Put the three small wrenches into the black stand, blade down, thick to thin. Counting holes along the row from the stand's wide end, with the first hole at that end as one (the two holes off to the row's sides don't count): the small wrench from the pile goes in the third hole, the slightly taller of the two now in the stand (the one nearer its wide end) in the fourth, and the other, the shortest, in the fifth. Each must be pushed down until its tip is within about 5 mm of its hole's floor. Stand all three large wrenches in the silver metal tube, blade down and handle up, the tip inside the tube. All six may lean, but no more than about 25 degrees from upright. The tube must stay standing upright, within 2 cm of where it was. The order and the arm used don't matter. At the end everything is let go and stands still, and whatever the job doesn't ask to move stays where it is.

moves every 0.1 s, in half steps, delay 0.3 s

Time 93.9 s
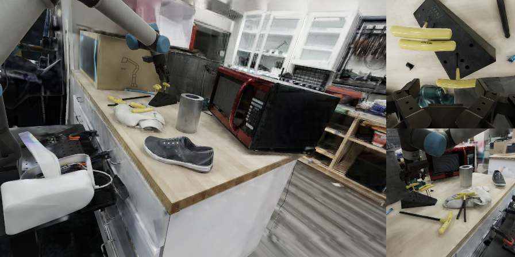C522 R465549535527595512448504585085

R472494445477512536500
R475490455482512529500
R483490466487508520500
R491492479492506513500
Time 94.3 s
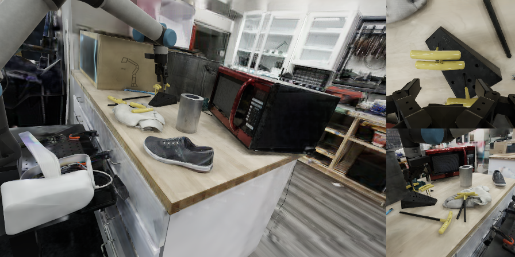C522 R461550527510599500452505587085

R496494488495504507500
R501494494
R502496498
R504496497
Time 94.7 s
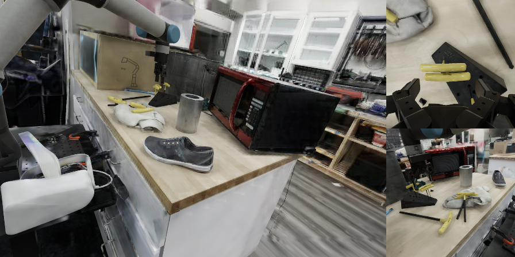C522 R459549524503600495454506588085

R504496499
R504498499
hold
hold
